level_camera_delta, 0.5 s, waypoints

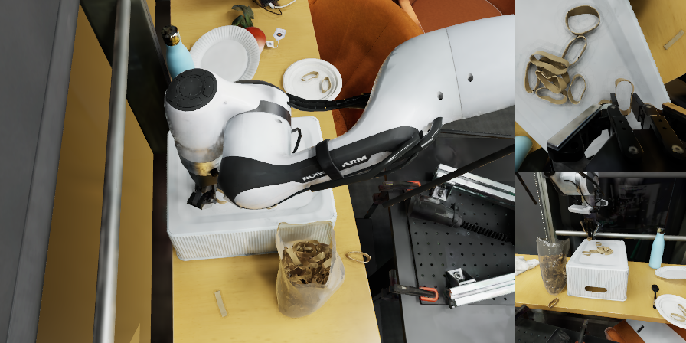R -94 778 335, -1 100 0, -41 -1 -91, 25. Camera 985, -1 90 44, 100 1 0

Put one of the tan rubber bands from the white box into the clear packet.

R613428412500461498475
